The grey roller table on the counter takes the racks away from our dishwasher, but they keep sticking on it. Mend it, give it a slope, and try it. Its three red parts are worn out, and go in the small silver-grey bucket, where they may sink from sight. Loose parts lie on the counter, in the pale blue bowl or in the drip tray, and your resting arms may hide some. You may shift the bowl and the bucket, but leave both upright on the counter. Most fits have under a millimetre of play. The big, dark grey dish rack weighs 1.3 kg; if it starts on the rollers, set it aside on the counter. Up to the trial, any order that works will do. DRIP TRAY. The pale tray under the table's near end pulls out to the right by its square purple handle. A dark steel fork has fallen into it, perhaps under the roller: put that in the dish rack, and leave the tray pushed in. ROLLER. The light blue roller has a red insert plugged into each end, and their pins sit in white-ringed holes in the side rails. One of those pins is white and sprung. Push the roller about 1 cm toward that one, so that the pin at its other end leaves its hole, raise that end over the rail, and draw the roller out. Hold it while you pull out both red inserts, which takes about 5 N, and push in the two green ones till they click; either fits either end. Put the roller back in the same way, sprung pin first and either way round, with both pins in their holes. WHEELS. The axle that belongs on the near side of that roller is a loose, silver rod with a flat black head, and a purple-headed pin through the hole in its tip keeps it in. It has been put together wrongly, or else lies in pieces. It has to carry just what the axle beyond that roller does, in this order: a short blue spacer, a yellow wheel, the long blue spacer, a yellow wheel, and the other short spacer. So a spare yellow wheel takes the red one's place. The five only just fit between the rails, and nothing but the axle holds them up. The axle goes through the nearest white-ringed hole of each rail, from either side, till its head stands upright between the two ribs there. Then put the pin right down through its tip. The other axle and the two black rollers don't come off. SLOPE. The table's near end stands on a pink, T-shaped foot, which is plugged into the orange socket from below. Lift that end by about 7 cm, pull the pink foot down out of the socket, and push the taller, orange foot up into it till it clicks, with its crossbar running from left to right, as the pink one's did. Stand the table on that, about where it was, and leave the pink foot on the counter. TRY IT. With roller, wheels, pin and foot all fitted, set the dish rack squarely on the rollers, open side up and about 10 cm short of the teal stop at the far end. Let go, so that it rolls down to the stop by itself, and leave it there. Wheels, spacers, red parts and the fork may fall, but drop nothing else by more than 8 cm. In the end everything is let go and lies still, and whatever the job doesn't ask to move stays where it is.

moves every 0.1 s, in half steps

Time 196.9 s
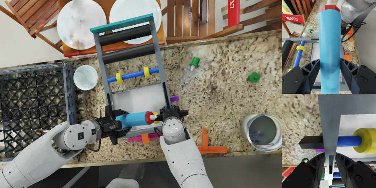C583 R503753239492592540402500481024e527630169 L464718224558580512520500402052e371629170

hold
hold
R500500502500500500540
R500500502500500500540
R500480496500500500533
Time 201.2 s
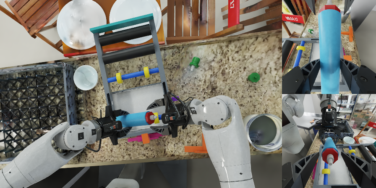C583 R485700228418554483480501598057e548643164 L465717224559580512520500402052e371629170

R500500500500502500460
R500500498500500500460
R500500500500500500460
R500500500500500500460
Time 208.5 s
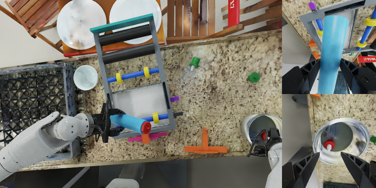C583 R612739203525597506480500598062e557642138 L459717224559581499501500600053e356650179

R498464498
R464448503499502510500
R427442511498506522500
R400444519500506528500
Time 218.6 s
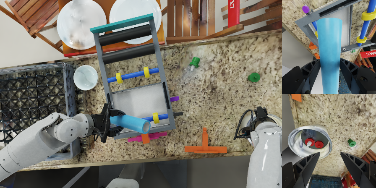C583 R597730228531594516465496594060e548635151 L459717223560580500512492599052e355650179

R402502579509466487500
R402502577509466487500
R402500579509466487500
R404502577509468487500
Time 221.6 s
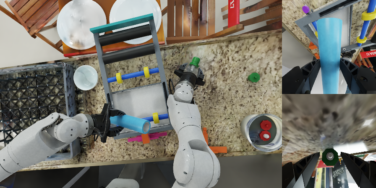C583 R534771287529571565409499541060e522663196 L459717223560580500512492599052e355650179

hold
hold
R500500500500500502460
R500500500500500502460
R502498500500500500460
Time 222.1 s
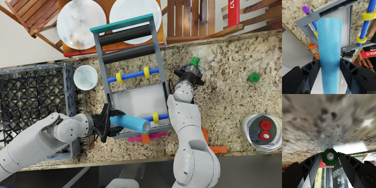C583 R534771287528571565409498541044e522663196 L459717223560580500512492599052e355650179

R502498500500500500460
R502498500500500500460
R502500500500500500460
hold
R498480494
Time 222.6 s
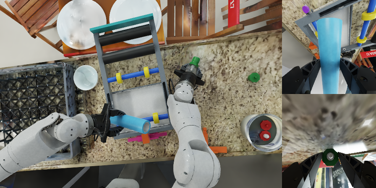C583 R534770286528571565409498541044e523661195 L459717223560580500512492599052e355650179

R497460490
R486436471493504518490
R478424450482508533490
R470418446476512548490
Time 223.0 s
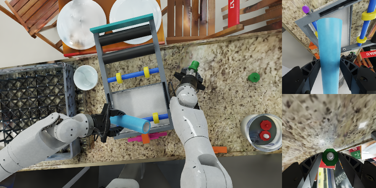C583 R530758279518581556412488546044e529650187 L459717223560580500512492599052e355650179

R464428443474514556490
R468430442472514558490
R466430443472514558490
R470428448474514558490
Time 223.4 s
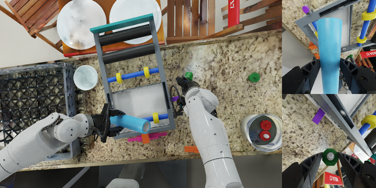C583 R522744265484592535428465560044e541644174 L459717223560580500512492599052e355650179

R470428446472514556490
R472430448472514556490e531502466
R472432448472514556490
R478438446470516556490
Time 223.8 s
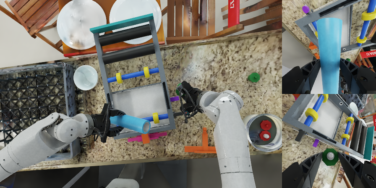C583 R515730252448584518453454575044e548645167 L459717223560580500512492599052e355650179

R476436446470514556490
R474436446470514556490
R474436446470514556490e557550458
R474436442470514558490e562558450
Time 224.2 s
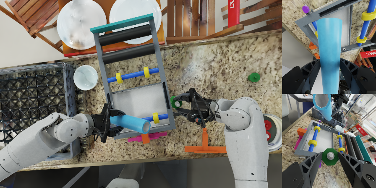C583 R509716240419559508480460589044e557652160 L459717223560580500512492599052e355650179

R466430441472514560490
R466432439470514558490
R466434437470512560490
R469434436470512560490
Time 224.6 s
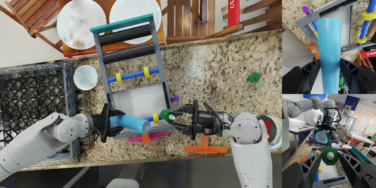C583 R502702228403521509504478597044e566662147 L459717223560580500512492599052e355650179

R469434436470512560490
R466442445474510552490
R463456453477508544490
R468488476486504521490
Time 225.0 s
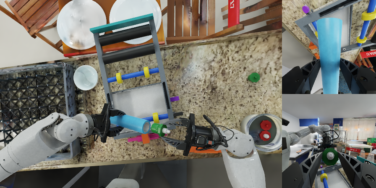C583 R496691218402489515515498599044e570669136 L459717223560580500512492599052e355650179

R468518494494500504490
R482512501
R492502497
hold
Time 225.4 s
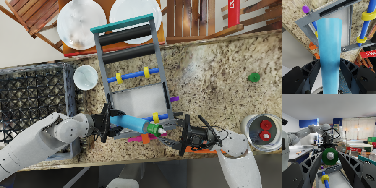C583 R493693218402488515515500599044e570670136 L459717223560580500512492599052e355650179

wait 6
R494508502500502496490
R486514503502502494490
R484512501
R486508501
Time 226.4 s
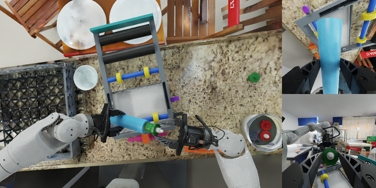C583 R490695219402491516516499599044e570671137 L459717223560580500512492599052e355650179

R488506499
R488506499
R492504499
hold
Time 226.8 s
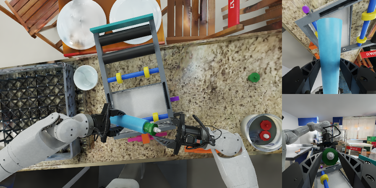C583 R488696219402490516516499599044e571672137 L459717223560580500512492599052e355650179

hold
hold
R492508501
R482514503
R478514504
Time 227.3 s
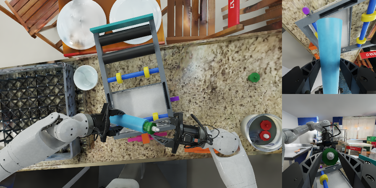C583 R486697219402490516517498599044e571676138 L458718224559581500511492599052e355650179

R476514502 L504496498
R478514500 L506494498
R480512501 L506494496
R480512501 L506494496
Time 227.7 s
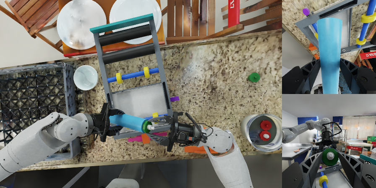C583 R482700220402491516516499599044e572685138 L458718224559581500511492599052e355650179

R480512501e498564494 L508492497
R488506499e498528498 L508492497
R490506495 L510490495
R498504494 L513488493
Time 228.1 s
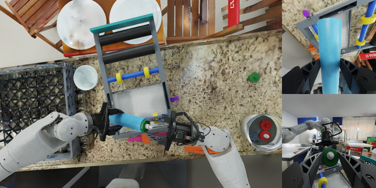C583 R480700221402489517517498599044e572693137 L457719224558581501510492599052e355650179

R504502494 L513488493
R511498493 L512488495
R516496495e499418508 L510490495
R512502497e498442506 L506494496
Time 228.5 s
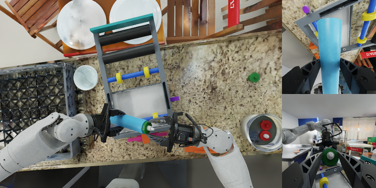C583 R482699219402489516516499599044e572683138 L459717223560580500511492599052e355650179

R504506500
R502504502
hold
hold
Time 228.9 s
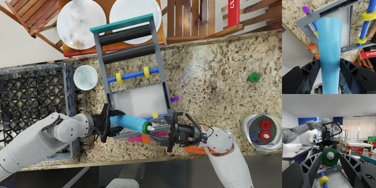C583 R482699219402490516516499599044e572681138 L459717223560580500512492599052e355650179

hold
hold
R502502500498502500518e500488500
R502502500498502500518e500488500
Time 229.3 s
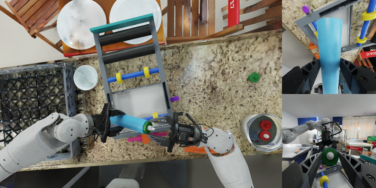C583 R483699220402490516516499599045e572680138 L459717223560580500512492599052e355650179

R518488497500500500515
R537474493
R572486505503498482500
R599500515504496466500
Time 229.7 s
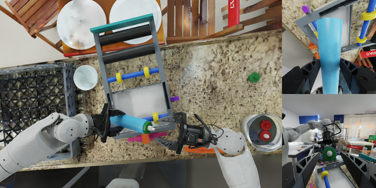C583 R493697219401497513513498599060e570671138 L459717223560580500512491599052e355650179

R608522534510494449500
R603546546513490437500
R603550552515488435500e480462559
R604554554515486433500e467442568
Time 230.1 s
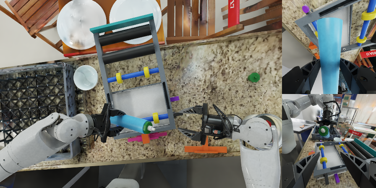C583 R515708227409541507501485599060e567664146 L459717223560580500512491599052e355650179

R606556554517486435500 L500502500492490501490
R609560552517484435500 L500502500486480501490
R611560550517484435500 L498502504472462500490
R609558552517484437500 L498502502460448501490
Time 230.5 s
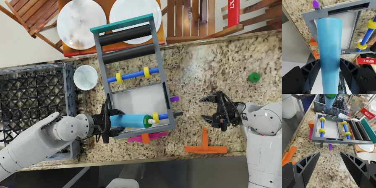C583 R538721238437578505480477595060e559655159 L459717223560580499491508599052e355650179

R609556552517482437500e452464555 L498502502456442501490
R609558550517482437500e454470549 L498500500456440501490
R613558546517484437500 L496502500454440501490e517462485
R611558544516482439500 L496502500454440503490e530442480
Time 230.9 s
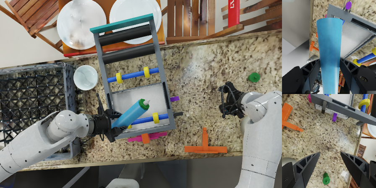C583 R562734250477597512458479588060e552652169 L459717222560580497450541576052e357647178

R609556544516482443500 L495500508458438505490
R607556544514482447500 L497498508458438503490
R609558542514482449500 L494500506458438503490
R607558544516480451500 L494500506458440503490
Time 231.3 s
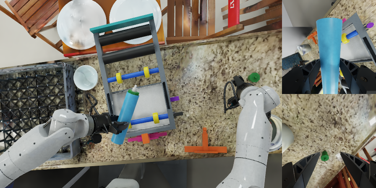C583 R585747261514596525439489579060e549656175 L459717223561579498424559529052e364637174

R599554539513480457500 L496500504456440503490
R590548533511482461500 L496502506456438503490
R565530523508490473500 L496502506456438503490
R539520511503494484500 L494502504456440503490
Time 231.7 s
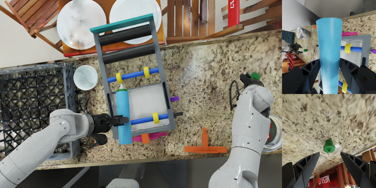C583 R600756268533588535430498571060e549663180 L460717223561579498424558471052e371630171

R520502507503496492500 L494502502456440503490
R508498499 L496502502456440503490
R504494498 L496502502454440503490
R502494498 L496502500454440501490
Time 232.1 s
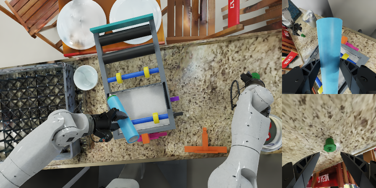C583 R602757268534587536429499570060e549664181 L459717223561579499448539424052e374627169

R502494498 L498500502456440501490
R502494496 L498500500454440501490
R500494500 L498500500460446501490
L498500500466454502490
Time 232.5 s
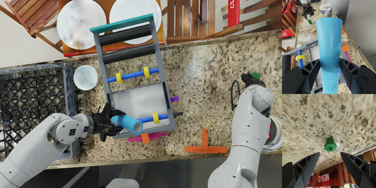C583 R602756268534587536429499570060e548664181 L459717223561579500487510401052e374627169

L498500500476468500490
L498500502486480499490
L498500502494490500490
hold
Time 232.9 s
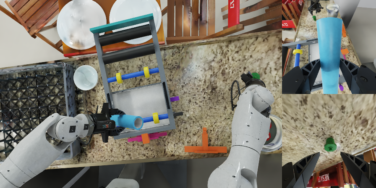C583 R602756268534587536429500570060e548664181 L459717223561579500499501400052e374627169

hold
hold
R500510502
R500522506500496500500
R501540508
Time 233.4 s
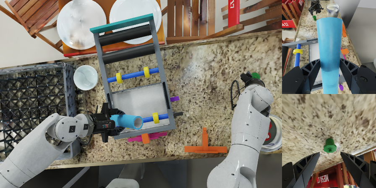C583 R602759269534587536428499569060e548666182 L459717223561579500499501400052e374627169

R505548508
R506540506
R504528506
R502514504
